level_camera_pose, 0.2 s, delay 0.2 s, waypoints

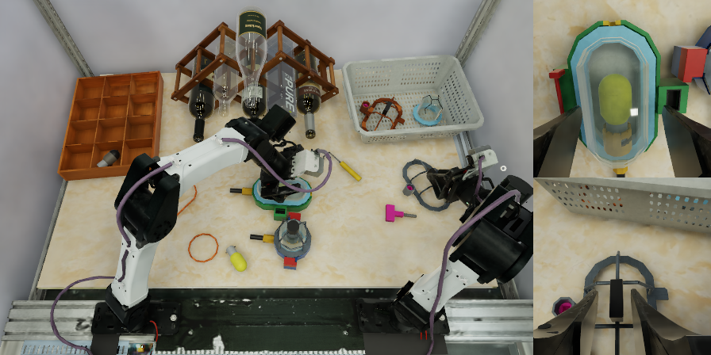R 400 882 492, -37 21 91, 93 10 35, 30. L 9 891 467, 51 86 -7, -11 -1 -99, 74. Camera 957, -3 87 48, 100 4 0
R600721373463521591593510535030 L502723367551586493489499401074

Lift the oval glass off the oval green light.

R601713372462522590593510536030 L503724368550587496492500400075
